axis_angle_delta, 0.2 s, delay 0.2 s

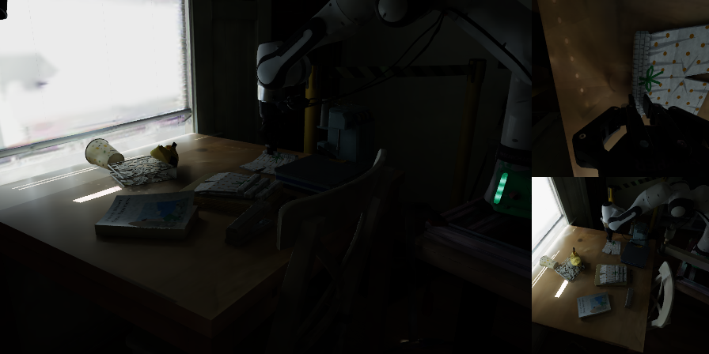R 708 183 38, 1 -2 -100, -30 95 -2, 19. Camera -438 1104 449, 75 -58 -33, -62 -79 0

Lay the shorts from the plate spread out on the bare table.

position: 0.3 -0.5 -1.3; rotation: 0.93 0.36 0.08 1.3; gripper: 0.0
